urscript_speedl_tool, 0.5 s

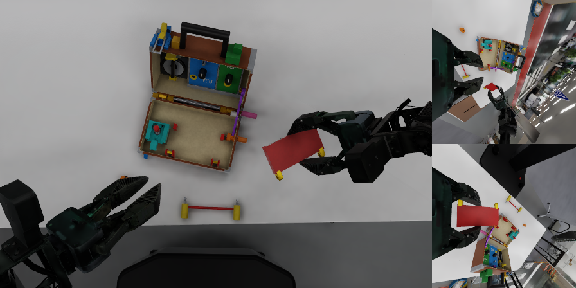R 172 735 123, -64 77 1, -41 -35 84, 59. L -97 621 38, 63 52 57, 77 -51 -38, 30. Camera 843, 2 98 17, 100 -2 0

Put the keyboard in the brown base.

speedl(in_tool([0.117, 0.073, 0.044, -0.15, 0.20, -0.63]), a=5) # right
rq_move(207) # right
speedl(in_tool([0.002, 0.003, 0.000, -0.01, 0.01, 0.01]), a=5) # left
rq_move(175) # left
